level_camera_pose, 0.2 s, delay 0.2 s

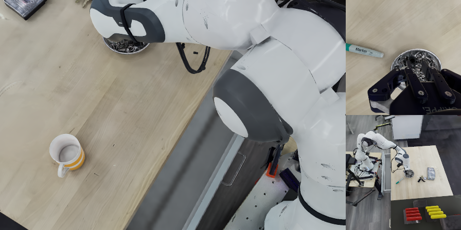R -100 983 623, -3 100 0, -92 -3 -39, 30. Camera 1057, 0 93 37, 100 0 0
R475746406497600500408497461030

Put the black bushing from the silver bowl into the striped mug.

R477747407500600500409500458030
